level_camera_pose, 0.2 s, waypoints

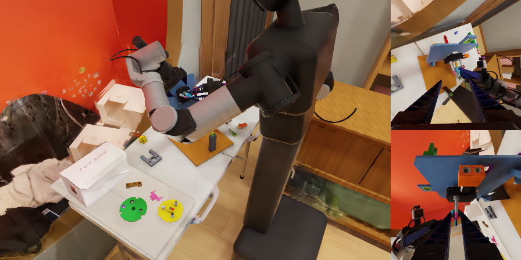R -25 717 999, -99 14 9, 13 98 -17, 23. L -68 655 954, 31 77 56, 72 -57 39, 70. Camera 942, 0 68 73, 100 0 0
R494679500401514509513598483023 L483664489531577556572443539070

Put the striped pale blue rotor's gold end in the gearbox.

R493680501402515509513597481000
